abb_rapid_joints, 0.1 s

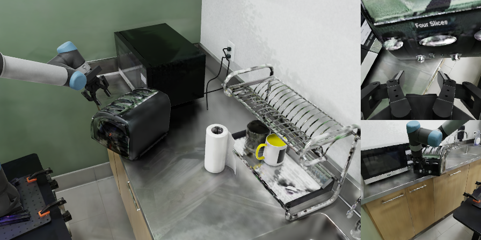R joints -163 -76 108 -138 -113 86, 555 213 131, 35 -30 -88, -91 -35 -24, 58. Camera 122 -1112 1009, 44 67 -60, 83 -55 0
MoveAbsJ [-162.6,-76.0,107.8,-137.6,-113.2,86.1], vmax, fine, tool0;
g_MoveTo 57.8;

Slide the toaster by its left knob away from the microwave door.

MoveAbsJ [-164.3,-71.9,108.8,-143.3,-112.7,84.4], vmax, fine, tool0;
